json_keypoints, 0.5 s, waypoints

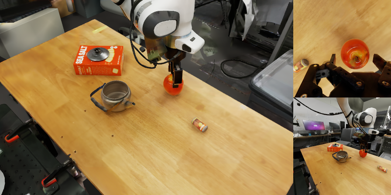R 682 -105 81, 0 -1 -100, 63 78 -1, 82. Camera 145 -503 701, 48 48 -74, 71 -71 0
{"arm": {"points": [682.8, -103.4, 201.4, 650.1, -144.4, 81.9, 714.7, -64.9, 80.8]}}

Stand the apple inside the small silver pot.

{"arm": {"points": [691.0, -103.6, 176.3, 658.9, -143.5, 56.3, 723.2, -63.6, 56.3]}}
